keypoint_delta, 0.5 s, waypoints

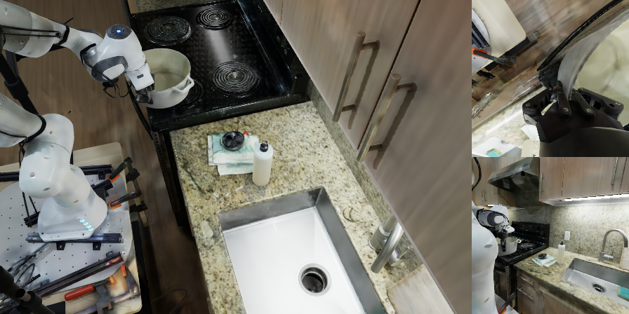R -322 1015 1016, 6 99 16, 27 -17 95, 7. Camera 1149, 0 80 60, 100 0 0

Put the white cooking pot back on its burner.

R501518504497500506495501498
